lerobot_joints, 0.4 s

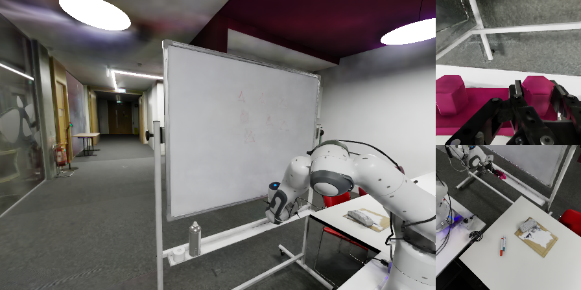R joints 58 54 -48 -123 30 168 6, 606 -22 25, 28 -43 -86, 22 90 -38, 36. Camera -122 857 659, 86 -49 -14, -49 -87 3
{"j1.pos": 57.6, "j2.pos": 53.5, "j3.pos": -47.5, "j4.pos": -123.5, "j5.pos": 30.2, "j6.pos": 168.2, "j7.pos": 5.5, "grip.pos": 41}

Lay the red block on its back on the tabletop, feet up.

{"j1.pos": 60.0, "j2.pos": 48.0, "j3.pos": -54.3, "j4.pos": -130.2, "j5.pos": 20.7, "j6.pos": 158.0, "j7.pos": -4.6, "grip.pos": 0}
